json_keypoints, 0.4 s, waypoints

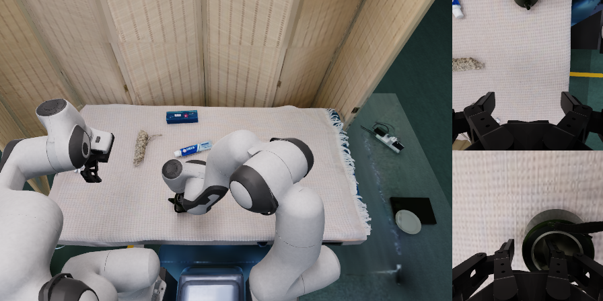R 374 118 51, 20 0 -98, -98 0 -20, 40. L 332 371 325, 3 0 -100, -100 2 -3, 85. Camera -123 -46 1156, 54 -1 -84, 1 -100 2
{"right": {"points": [350.0, 117.8, 168.3, 403.3, 117.7, 56.7, 344.9, 117.4, 44.8]}, "left": {"points": [327.8, 370.9, 445.2, 279.4, 372.0, 323.5, 384.3, 369.4, 327.0]}}

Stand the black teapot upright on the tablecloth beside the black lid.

{"right": {"points": [350.7, 118.5, 169.1, 385.4, 118.4, 53.8, 365.8, 118.3, 49.6]}, "left": {"points": [327.7, 370.5, 444.8, 279.1, 371.8, 323.1, 384.0, 369.5, 326.5]}}
